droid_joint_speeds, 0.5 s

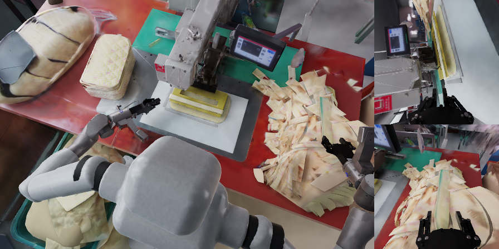R joints -43 58 58 -115 52 52 28, 409 -463 207, 77 18 -62, 23 -97 0, 55. L joints 34 49 -5 -107 55 -26 10, 397 244 68, 77 -60 -21, -16 13 -98, 13. Camera -20 -46 1050, 34 12 -93, 34 -94 0

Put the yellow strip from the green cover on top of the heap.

[-0.15, 0.02, 0.26, -0.04, 0.09, 0.08, 0.05, 0.20, 0.00, 0.00, 0.00, 0.00, 0.00, 0.00, 0.00, 0.80]
